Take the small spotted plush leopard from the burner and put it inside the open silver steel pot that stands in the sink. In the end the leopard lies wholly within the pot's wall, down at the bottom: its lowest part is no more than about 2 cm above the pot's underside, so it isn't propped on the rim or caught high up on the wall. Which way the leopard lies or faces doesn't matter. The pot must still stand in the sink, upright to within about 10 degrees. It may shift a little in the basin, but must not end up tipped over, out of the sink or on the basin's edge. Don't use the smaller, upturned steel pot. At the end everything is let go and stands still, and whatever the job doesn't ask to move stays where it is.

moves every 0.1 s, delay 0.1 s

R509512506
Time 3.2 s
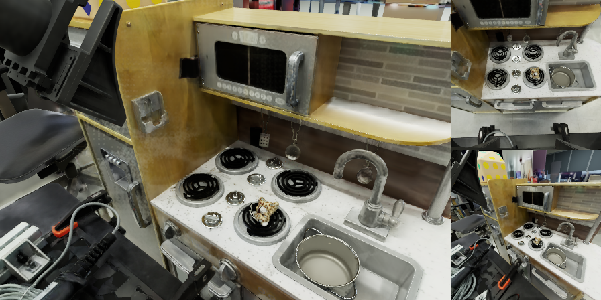C532 R467533327548567557575503434073

R518524512
R528547519497500502500
R533573520492500506500
R535588519490499508500
R533589518490498508500
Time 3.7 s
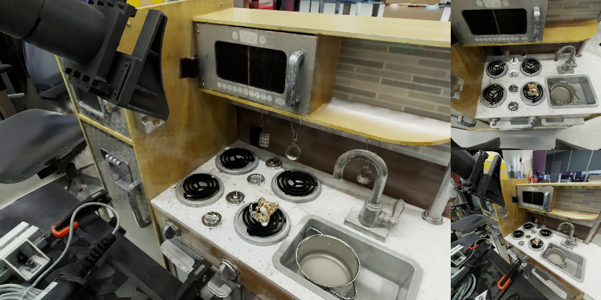C532 R479539337552561560574503433073

R533584519492498507500
R532582520492497506500
R533580521493497506500
R536572524495498504500
R539565527497498502500
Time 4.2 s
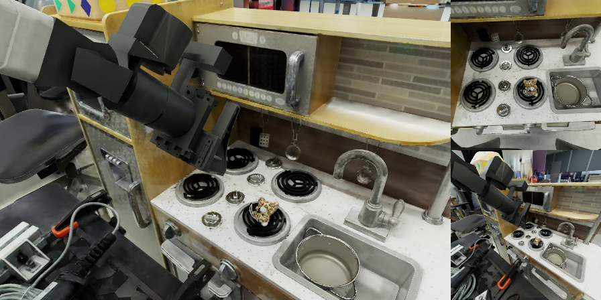C532 R494570348548568556574503433073

R539564528497498502500
R537567527496498503500
R536570527496498503500
R531565524496498502500
R526560521497498502500
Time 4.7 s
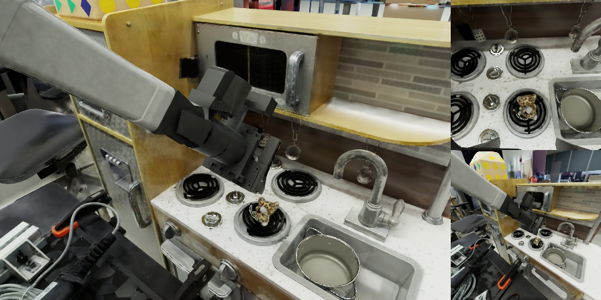C532 R511593362547569555574503433073

R519547514497498502500
R513538509497498502500
R505528501497499502500
R500524496497499503500
R496523493496499503500
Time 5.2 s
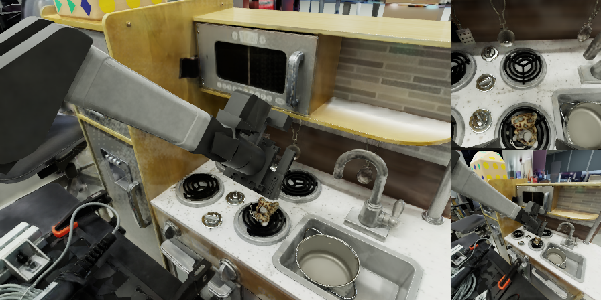C532 R519603370548568556574502433073

R496523493496499503500
R495524492496499504500
R495524492496499504500
R495521492496499503500
R497514494497499502500
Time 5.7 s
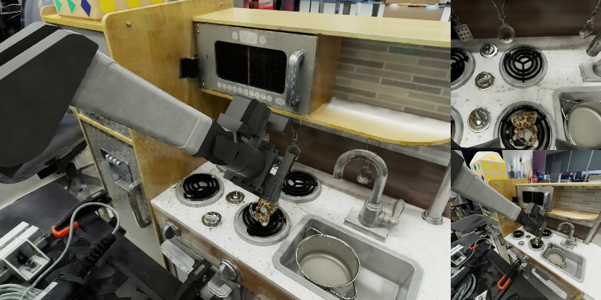C532 R519607369547569555575502433073

R500505496
R501501498
hold
hold
hold
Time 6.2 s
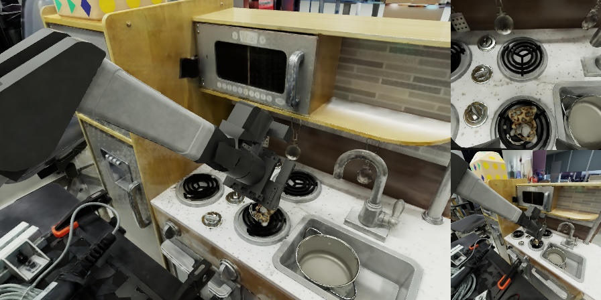C532 R518609368546571554575502434073

hold
R503512507
R506522512
R504523511
R502523510
R504517512
R507512515
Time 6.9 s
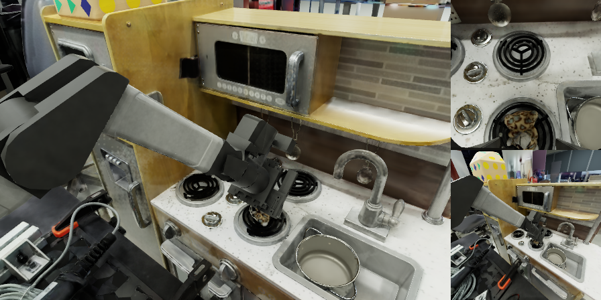C532 R521618370545572553575502434073

R506510513501501499500
R503507510
R501507508
R501506508
R502506508
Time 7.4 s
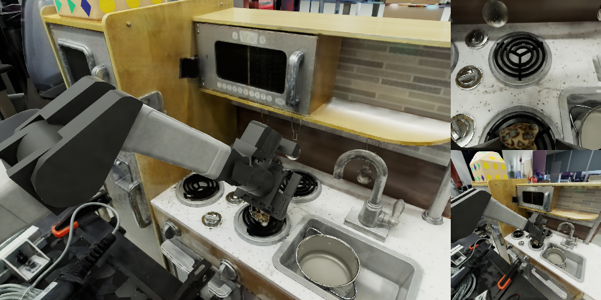C532 R524622373545571554575502434073

R501507508
R501507508
R500507507
R499504506500502500495
R498502505500502500495
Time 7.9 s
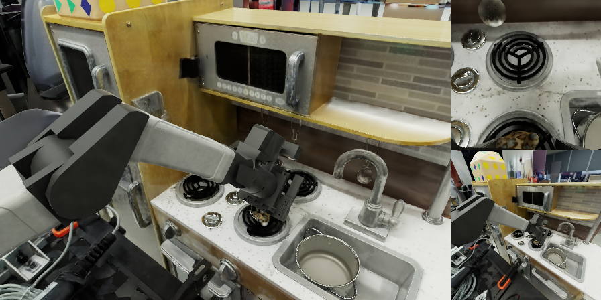C532 R525624375545571554575502434072

R497500505501502500494
R497499505501501500494
R497500505501501500495
R497500505500501500494
R497500505500501500495
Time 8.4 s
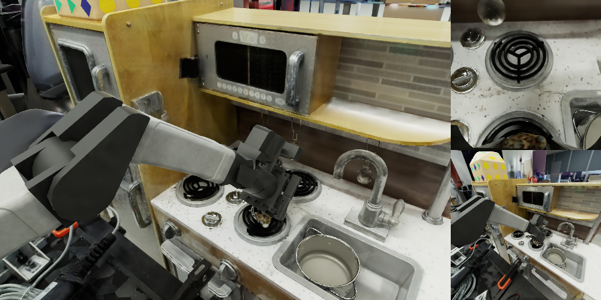C532 R525625375545571554575502434059

R498500504500501500494
R498500502500501500494
R500501499500501500494
R501501497500501500494
R501501498500500500495
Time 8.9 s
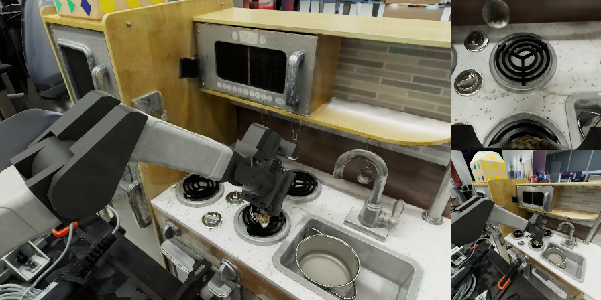C532 R524624377546571554575503433045

R501501498500500500494
R501501498500500500494
R500501498500500500494
R500501499500500500494
R500501499500500500495
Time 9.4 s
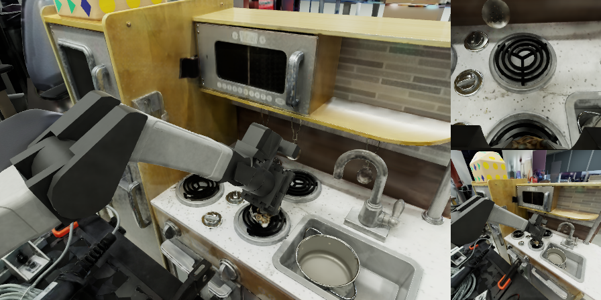C532 R525624377546571554575503433038

R499502499499500500495
R499502499499500500507
R499502499
R499502498
R499502499
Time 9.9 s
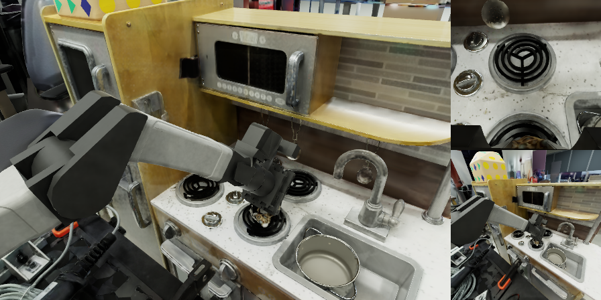C532 R525624376546571554574502433038

R499502499
R499501499
R499501499
R499502499
R499501499
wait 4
R502491500501500500500
R503481501502500499500
R510468493503501498500
R516454485504503496500
R534454472505506495500
R555455462507509493500
R569463457508511491500
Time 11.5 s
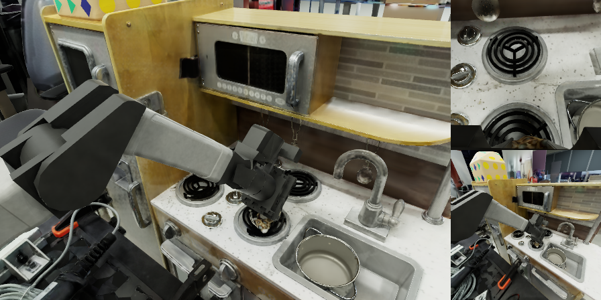C532 R526623369547572551572502430038

R571470456508511490500
R561480466508508491500
R551491477507506492500
R536500489506503494500
R523507494505501496500
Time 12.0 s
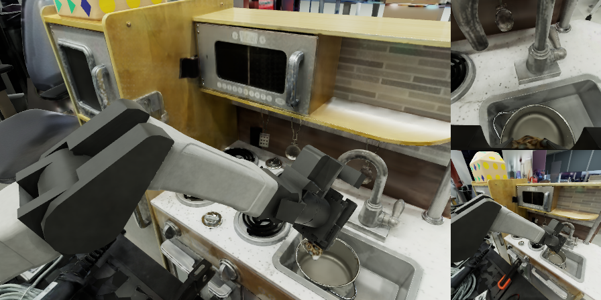C532 R550620349562565545558501419038

R514501501504499497500
R511491507504498496500
R514481508504498495500
R515478509505498495500
R514479508504499495500
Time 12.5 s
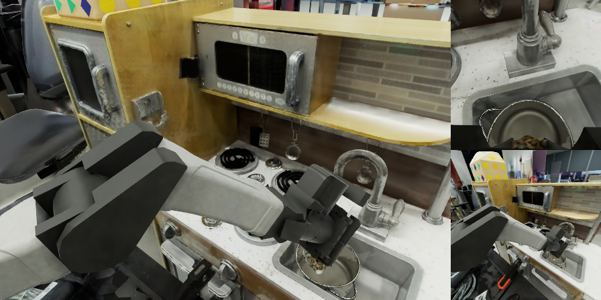C532 R551626347562565544557502418038

R513481507504499495500
R510485505503499496500
R506490503
R504493501
R503495500
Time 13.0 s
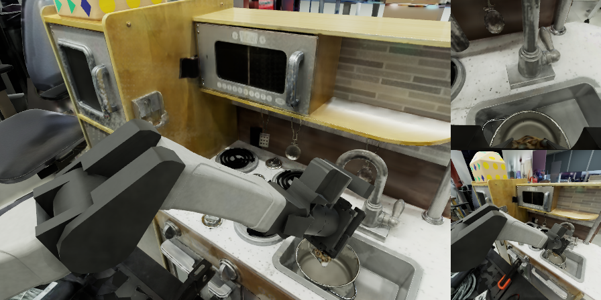C532 R554623349563561547558502419038

R502497500
R502497501
R501497501
R501497501
hold
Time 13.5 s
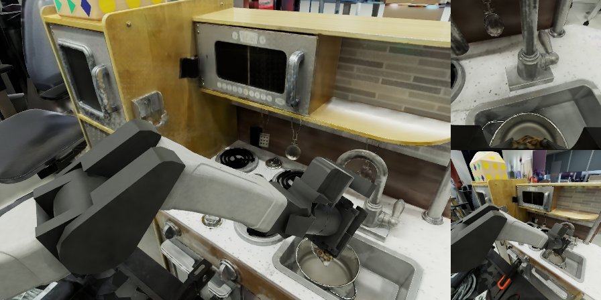C532 R554622349564561547558502419038

hold
R502506501
R504513502
R504525502501500500500
R499541499
R494553496498500503500
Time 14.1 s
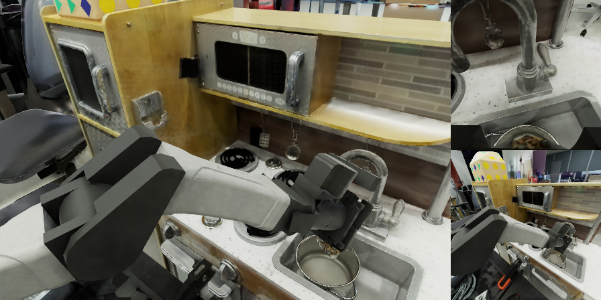C532 R558620351566556549559502419038

R492555494498501504500
R493546495499501503500
R496535496
R498524498
R499518498
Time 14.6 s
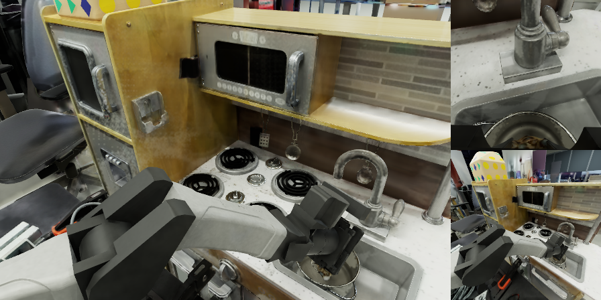C532 R556636350565559548559502419038

R498514498
R496513497
R494514496499501503500
R494515495499501503500
R494515495499501503500
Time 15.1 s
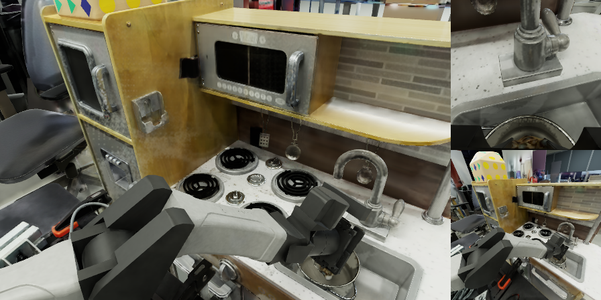C532 R558636351566557549559502419038

R494515495498501503500
R494514495499501503500
R495511496
R497506497
R498504498
R498504498
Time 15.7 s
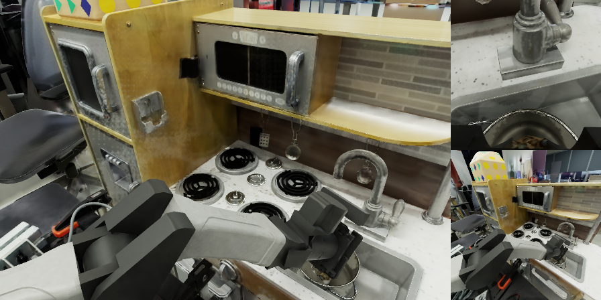C532 R557639350565558548559502419038

R498504498
R498503499
R498503499
R498503499
R498503499
R498503499
R498503499
R498503499
R498503499
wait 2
R501498501
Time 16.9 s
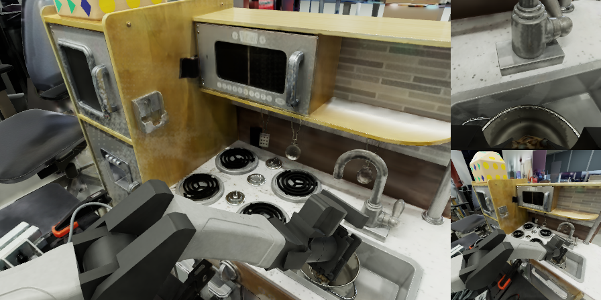C532 R556640350565559548558503419038

R501498501
R501498501
R501498501500499499514
R501498501500499499512
R501498501500500500506
hold
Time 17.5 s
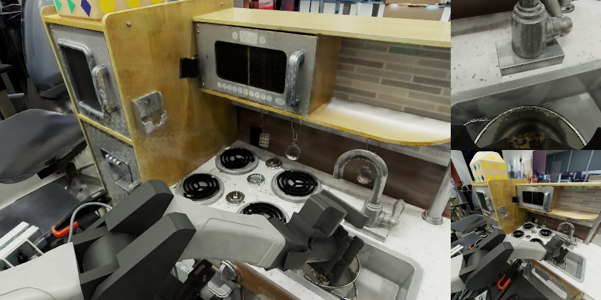C532 R556640349565559548558503419051

R502498501
R502497501
R503496502
R506488504501500497500
R510478506502500496500
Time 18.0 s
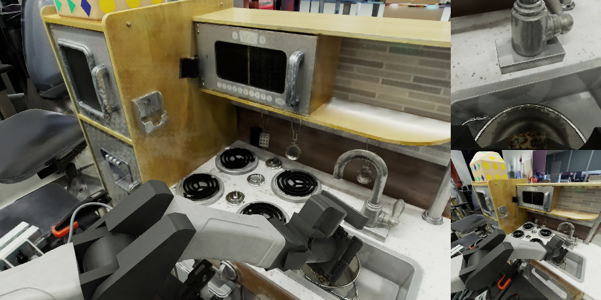C532 R555641349564560548558503419050

R511466507503500495500
R514453508504500493500
R508439505503500494500
R504425502503500494500
R498414497503500495500
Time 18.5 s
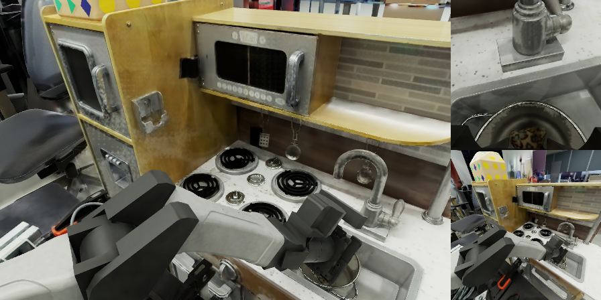C532 R554639348564561548558503419050

R493411493503499495500
R484420487502499496524
R477433481501500497524
R474449479500500499511
R475459480
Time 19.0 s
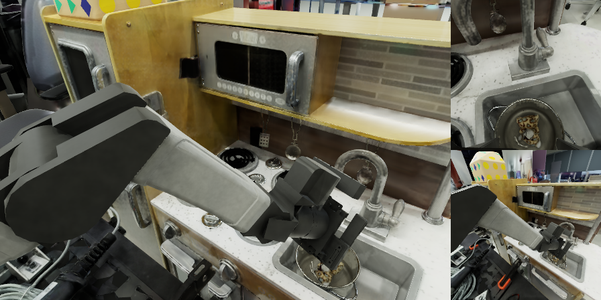C532 R546616343564561547558503418075

R484465486501499497500
R491466492502499496500
R498468498502499495500
R502469501502498495500
R504470502502498495500
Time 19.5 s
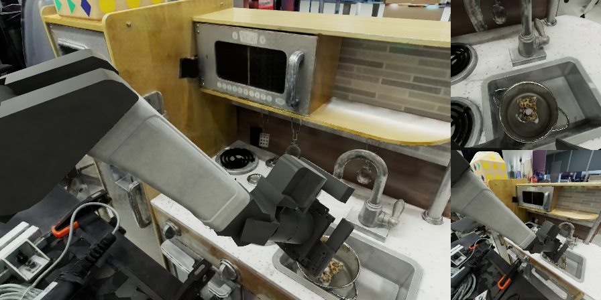C532 R538613337563563546557503418073

R504471503502498495500
R504471503503498495500
R504471503503498495500
R505473503503499495500
R505480503502499496500
R502491501
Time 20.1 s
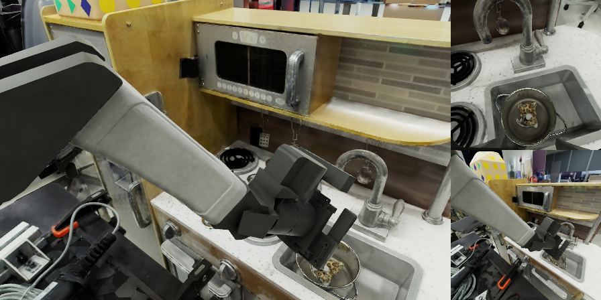C532 R539607338565560548558502418073

R499501499
R497506498
R498505499
R499503500
R500502500
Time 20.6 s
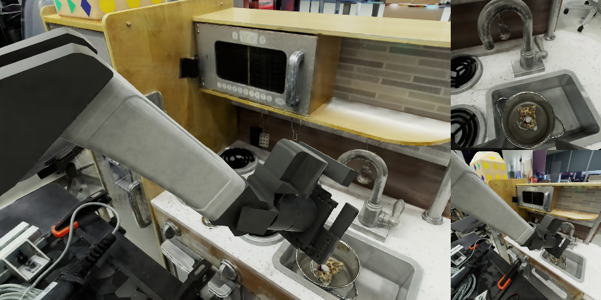C532 R540605338565559548558502419073

hold
R500502500
R500502500
hold
hold
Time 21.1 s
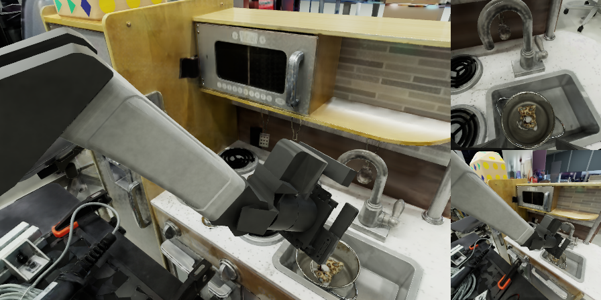C532 R540605338565559548558502419073

hold
hold
hold
hold
hold
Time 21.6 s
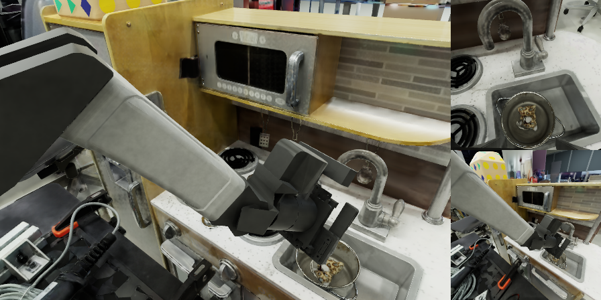C532 R540605338565559548558502419073

hold
hold
hold
hold
hold
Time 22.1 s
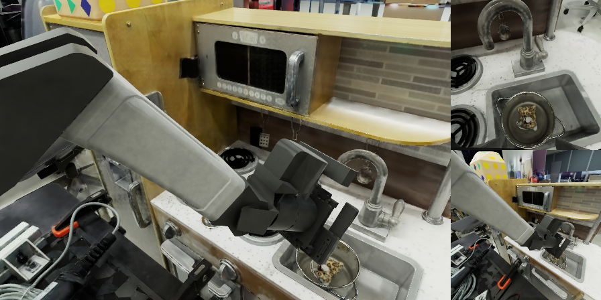C532 R540605338565559548558502419073

done
